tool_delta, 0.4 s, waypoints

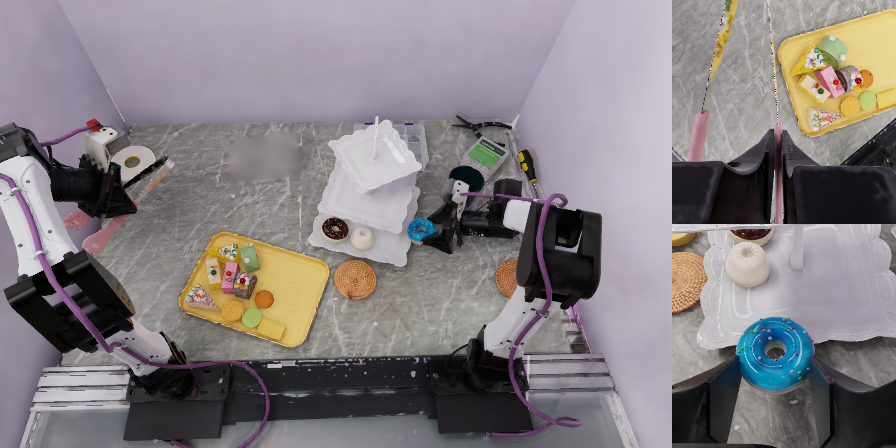R 229 867 522, -88 36 29, 31 1 95, 58. L -382 684 460, 50 72 48, 80 -17 -58, 5. Camera 941, 1 85 53, 100 -2 0

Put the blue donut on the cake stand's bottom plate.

R515500543505519498460 L500500500500500500495
